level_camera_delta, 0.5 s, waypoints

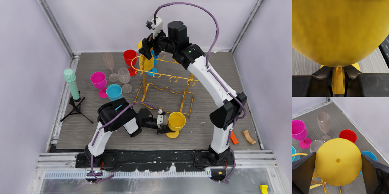R -13 586 610, -77 25 59, 59 -8 80, 75. L 128 924 322, 98 9 -16, -16 -2 -99, 9. Camera 965, -2 87 50, 100 2 0

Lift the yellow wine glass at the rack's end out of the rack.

R508495520502503501459 L496496502500500500536
